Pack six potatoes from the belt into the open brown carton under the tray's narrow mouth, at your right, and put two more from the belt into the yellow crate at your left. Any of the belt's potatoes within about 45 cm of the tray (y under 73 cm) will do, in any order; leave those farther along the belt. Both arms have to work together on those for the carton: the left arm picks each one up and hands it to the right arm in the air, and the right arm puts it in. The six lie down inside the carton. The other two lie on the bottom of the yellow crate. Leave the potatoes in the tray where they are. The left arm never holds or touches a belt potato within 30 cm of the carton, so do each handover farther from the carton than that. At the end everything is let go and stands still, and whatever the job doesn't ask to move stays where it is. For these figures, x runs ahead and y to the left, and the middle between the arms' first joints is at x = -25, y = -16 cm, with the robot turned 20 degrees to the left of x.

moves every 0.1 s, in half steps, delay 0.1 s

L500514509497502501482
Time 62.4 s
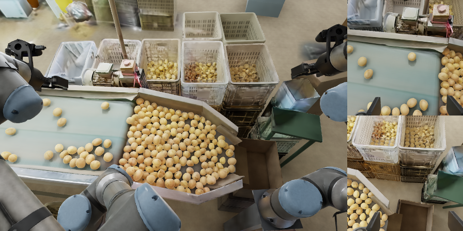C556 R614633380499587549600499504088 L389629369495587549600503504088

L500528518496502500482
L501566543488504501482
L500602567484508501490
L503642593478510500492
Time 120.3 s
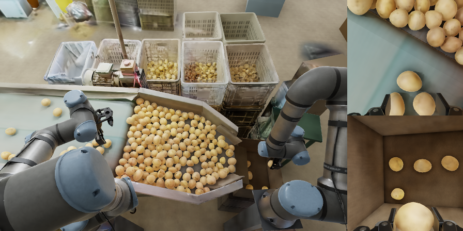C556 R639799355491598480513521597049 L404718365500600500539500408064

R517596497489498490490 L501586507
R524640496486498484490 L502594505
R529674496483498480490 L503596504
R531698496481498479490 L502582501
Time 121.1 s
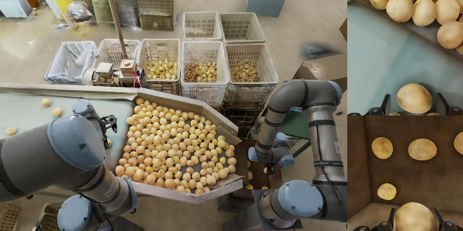C556 R644833355503595469515530594049 L404734366500600500539500408064

R513638493494498495490 L503506499500500500460
R507604495 L500502500500500500460
R506580496
R504552497500500500516 L500492500500500500460
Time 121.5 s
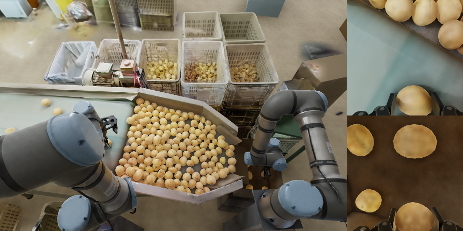C556 R646851355506594466515532593049 L404735366500600500539500408051

R502530496500500500516 L500482500500500500460
R501500498500500500516 L500456500500500500460
R498476499500500500516 L502432501500500500460
R496426500500500500514 L510400503498498499490
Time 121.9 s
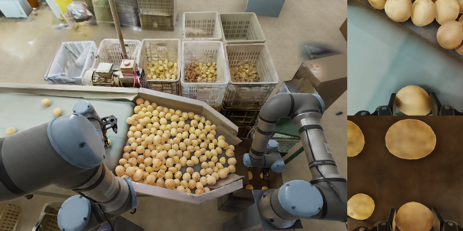C556 R646855354506594466515532593058 L404734365500600500539500408049

R493382501501500503500 L519376503497496496490
R485334504505502507500 L538374504495490493490
R476300504510502512500 L557380502492486489490
R470276503516502517500 L589404505488478483490
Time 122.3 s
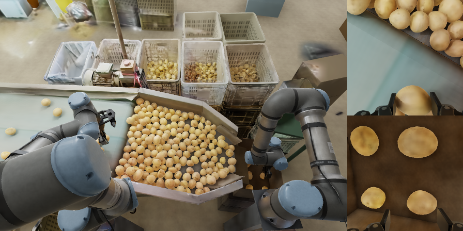C556 R645843355505594467515532594064 L406721366501600499541498409049

R465264503521502521500 L614426504484470479490
R465258503521504524500 L640456505480464472490
R467254504522504527500 L660480506476458468490
R472254502520504528500 L674500506474454467490
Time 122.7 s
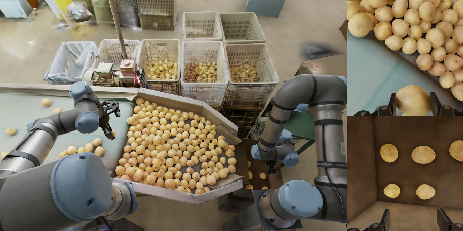C556 R642816356497597474514526596064 L419712366510599493550489414049

R479252498517504529500 L680512507471450463490
R474254498514504530500 L684518507471448463490
R470254498512502530500 L686522508470448462490
R445260499513502533500 L686522508470448462490
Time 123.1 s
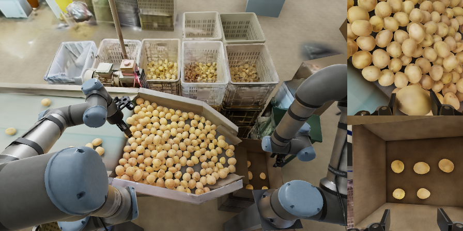C556 R639786357486597481513520597064 L440713367527595486563472428049

R423268502513504538500 L686524508471448461490
R387286506513504540500 L685522510471448461490
R359302510513504545500 L685524510471448461490
R328330512514504547500 L686524508471448461490
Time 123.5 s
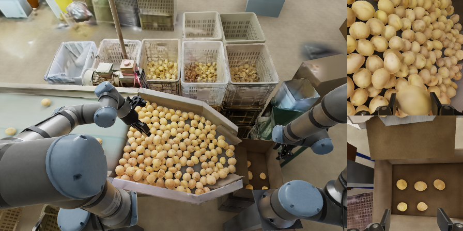C556 R630758357471595487511517598064 L462716368545588483571453447049

R304354516514504547500 L686524508471450461490
R285382518513504549500 L684524507471450463490
R272404518513504549500 L680522507471452463490
R264420520513504549500 L663520505474458467490
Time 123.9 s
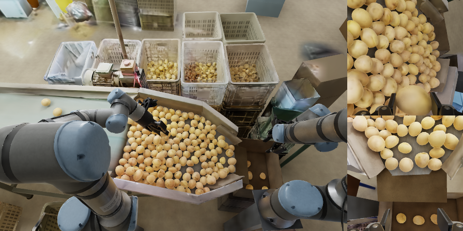C556 R608740360453588493510513599064 L484719370562577485571437469049

R259430520513504549500 L644518503477462470490
R258434520513504549500 L611512502482472478490
R257438517513504549500 L585510500487478482490
R255438516513504549500 L554504500492486489490
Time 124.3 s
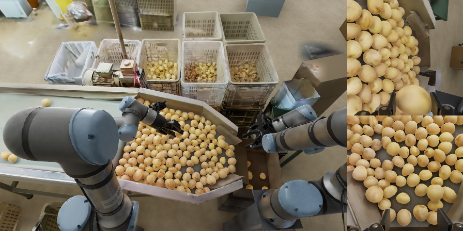C556 R579732364436577500510508599064 L502722370573568489566426487049

R256438514513504549500 L533502501495492493490
R256438514513504549500 L518500500
R257438512513504549500 L509500500
R268440512512502547500 L504500500
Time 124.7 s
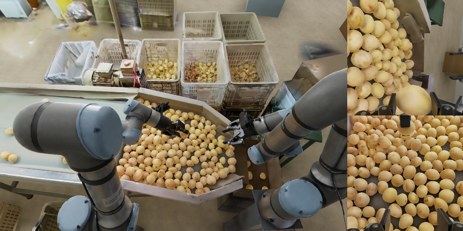C556 R550725367423563506511504599064 L507722370576565491564424492049

R282444512512502544500
R324456508510502534500
R362466507506502528500
R410478502504502518500
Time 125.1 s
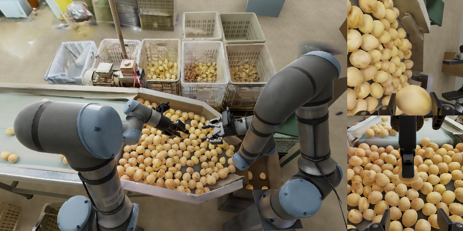C556 R524718369413548510512501599064 L507722370576564491564423493049

R445486502502500510500
R471492499
R487496500
R494498499
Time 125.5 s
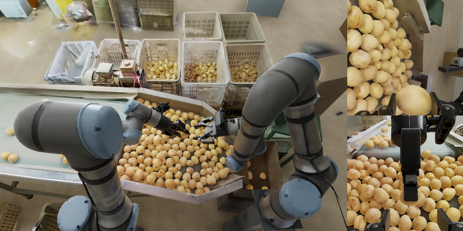C556 R516716369410543511512500599064 L507722370576564490564423493049

hold
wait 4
R486506502
R470512505
R440524508
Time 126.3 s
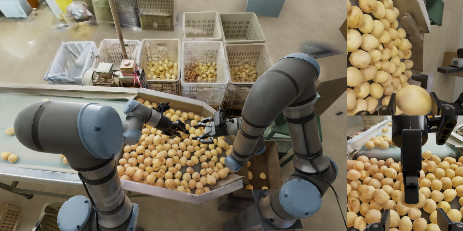C556 R515716369410543511512500599064 L507722370576564490564423493049

R415534509
R415536509
R420532507
R445524504502500501460
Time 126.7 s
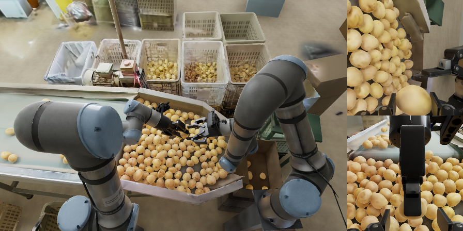C556 R507719370410543511512500599064 L507722370576564490564423493049

R465514503502500501460
R484508501500500500460
R493504501
R497502501500500500460 L500500500500500500520
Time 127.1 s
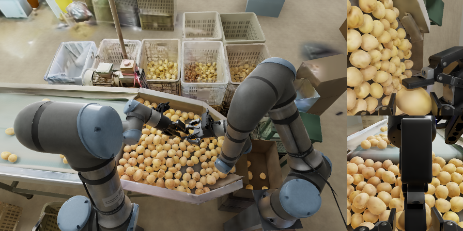C556 R501721371410543511512500599046 L507722370576564490564423493049

R498502499499500502460 L500498500500500500520
R514504498498500499460 L488490501500500500520
R530508497497500496460 L479480503500500500520
R577516498496500487490 L445456506500500500519
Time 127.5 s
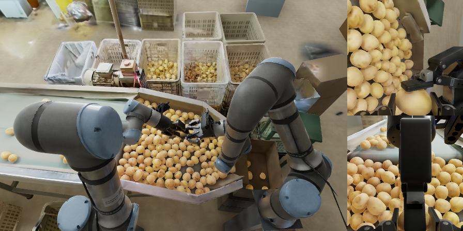C556 R501721371410543511512500599042 L507722371576564491564424493057

R619524499495498479490 L416434507
R665528500492498471490 L370428504494484504500
R699534499489496468490 L335426500487470509500
R723538497487496462490 L306446490478446513500
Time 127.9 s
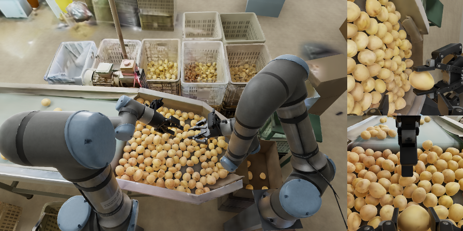C556 R514724371414550510512501599042 L498715372576565492565424494069

R735540495486496462490 L288464481469428518500
R742540494487496460490 L278480474461412521500
R745540493487496460490 L273490471457402523500
R746540491487496460490 L274496469453396526490
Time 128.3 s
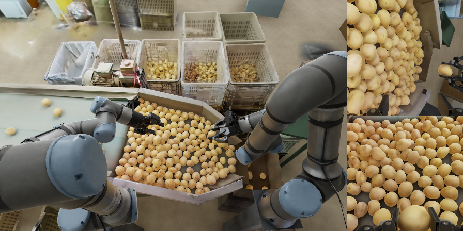C556 R541729372423564506511504599042 L473709371572570504568429520069

R747540489487496460490 L276498469452392525490
R747540489485496459490 L281500469451390527490
R746538491485494459490 L285500469451388527490
R746540491485494459490 L287500469451388527500
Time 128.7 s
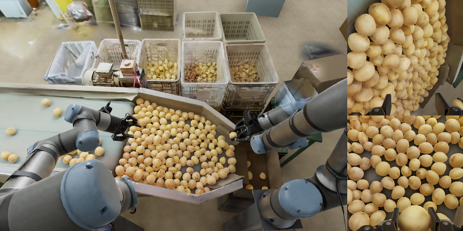C556 R571734372435576501511508599042 L446709368558579518556444561060

R746542491485494459490 L288498468451388527500
R743556492485494459490 L287498469451388527500
R739568492485494459490 L285496469451388527500
R725596492486496457490 L281494469451386527500
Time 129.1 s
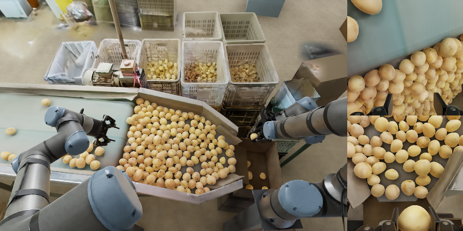C556 R600739372450586495510512599042 L420709365538589524526465590059

R714622493484496456490 L276494469451386527500
R687654493486496457490 L270494468453388528500
R664680495486496457490 L268494467453392528500
R627704496487496460490 L277502467458402526500
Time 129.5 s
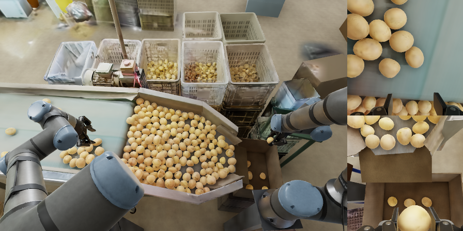C556 R625753371466593489511516598042 L394708361518597517484485598059

R598720496487496462490 L290510469462410523500
R567720496489496468490 L327538474469428518500
R543716495490496470490 L362566480478444513500
R524678496494498477490 L407574485484464510500
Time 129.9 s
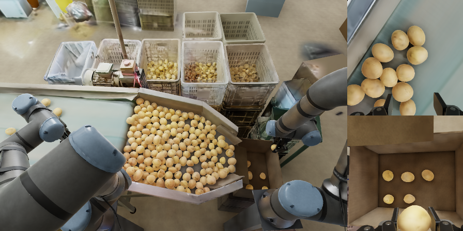C556 R638778371481597483512519597042 L369709358504600505449497586059

R513640496496498482490 L442576491490478506500
R506592496496498489490 L470558494494488504500
R502556496498500495490 L487540496497494501500
R501530498 L495524497
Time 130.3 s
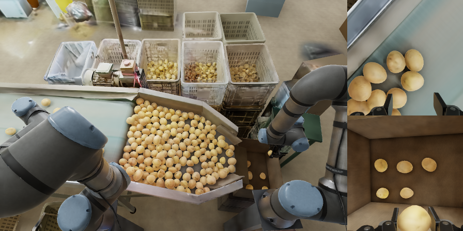C556 R641796371489598481513521597042 L360717357500600500439499579059

R501516498 L499512497
R500508500 L501508498
R500506500 L501506498
L501504498
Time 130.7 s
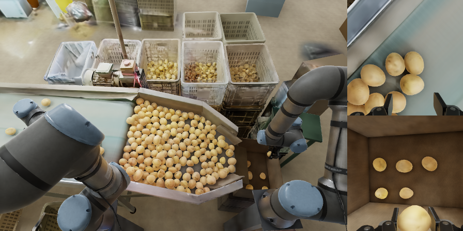C556 R641798371490598480513521597042 L359719356500600500439500579059

hold
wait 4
R502510501499500497490 L501512503
R505524503 L504526504
R512562508500498491490 L505556507
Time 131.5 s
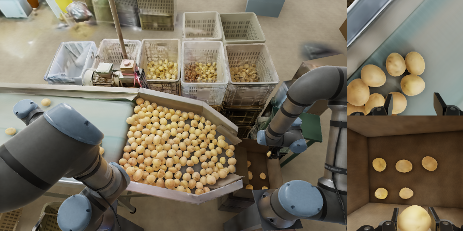C556 R641799370490598480513521597042 L359720356500600500438500579059

R518596513500498487490 L507584508
R525640517500496482490 L505594507
R531672522498496477490 L504594504
R535696524498496477490 L504580502
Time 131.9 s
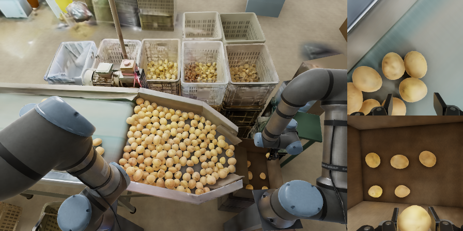C556 R643809372495598480513520597042 L360728357500600500439500579059

R536710522498498477490 L504566502
R531704518498498481490 L502544501
R526696511499498484490 L502528501
R520666505498500490490 L502514501500500500460
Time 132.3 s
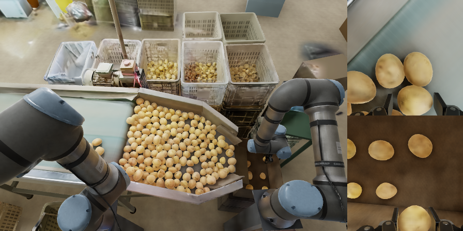C556 R647833375504598479514520597042 L360737357500600500439500579059

R513640502501500494490 L502506501500500500460
R509606500 L502502501500500500460
R505580498 L502498501
R503552499500500500516 L500484500500500500460
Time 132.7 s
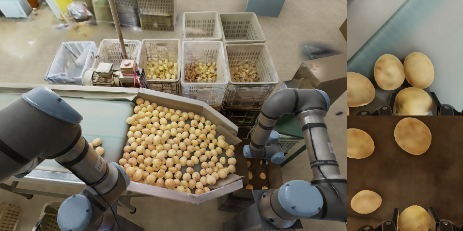C556 R649851376508598479515519597042 L360738357500600500438500579047

R503530499500500500516 L500468500500500500460
R501500498500500500516 L500426500500500500460
R501476498500500500516 L497384501500500500460
R496428498500500500513 L492350485500504500490
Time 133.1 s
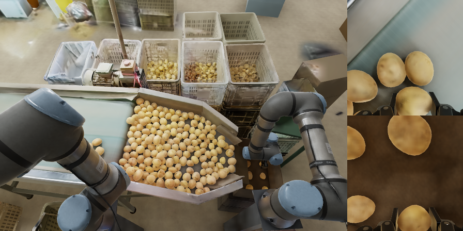C556 R649855376508598479515519597051 L360734357500600500438500579046

R493382501 L487324467500506500490
R487334498500500504500 L476336428499514497490
R481300493500500509500 L465352391500522496490
R475278487500500513500 L453394349501530494490
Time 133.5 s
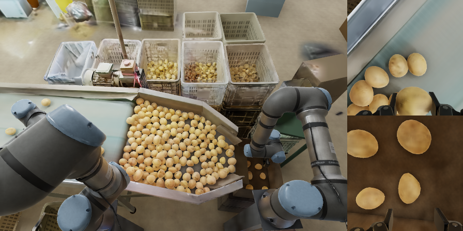C556 R648843376508598480515519597058 L359716353501600500441501581046

R471266481500502518500 L444428318500536491490
R469260478501502521500 L437458296501540489490
R468258475501502521500 L435480282501544489490
R470268476501502521500 L433490276502546487490
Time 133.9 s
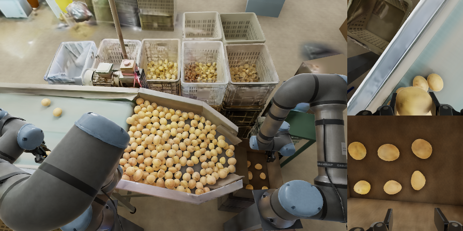C556 R645816374501598480514520597058 L352706333504600499453503588046

R472280475502502519500 L432496274501546489490
R477322479501502516500 L433508272499546488490
R482362482501500512500 L433518272499546488490
R488410487500500509500 L438550284499544488490
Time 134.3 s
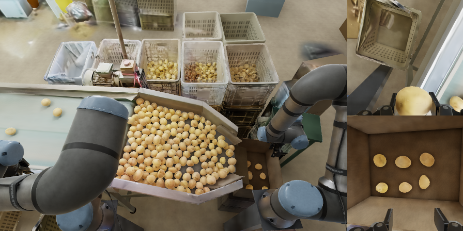C556 R642790372493598480513521597058 L343705307508600498470504595046

R493446492 L441580296499540488490
R496470494 L452626328500534491490
R497486496 L462662358502528492490
R499492497 L474680400501520494490
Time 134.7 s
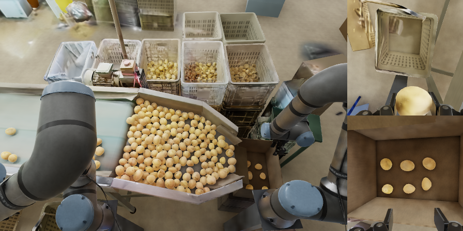C556 R641782371491598480513521597058 L335714283512599496487505599046

L486688435500512496490
L494658463499508497490
L499626479
L501582489
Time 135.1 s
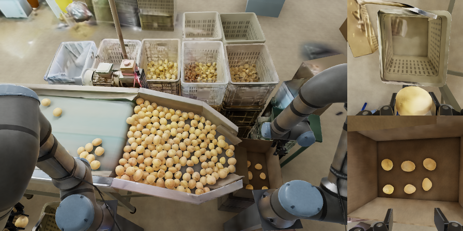C556 R641781371490597480512521597058 L333735273514599496494505600046

L503548495
L502526496
L501512498
L501504498
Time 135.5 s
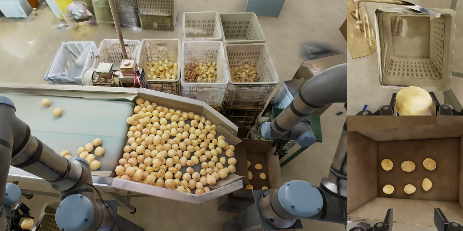C556 R641781371490597480512521597058 L333743272514599495495506600046

hold
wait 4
L502514496
L504528496496500498490
L513572488492500494490
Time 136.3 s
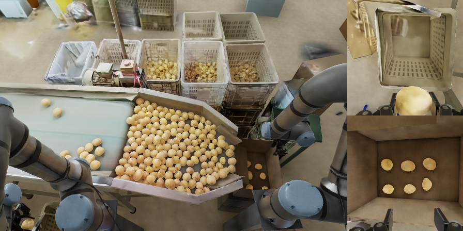C556 R641781371490598480513521597058 L333744272514599495495506600046

L520610483487500491490
L530654477480500486490
L537686471476500481490
L543708468474500480490
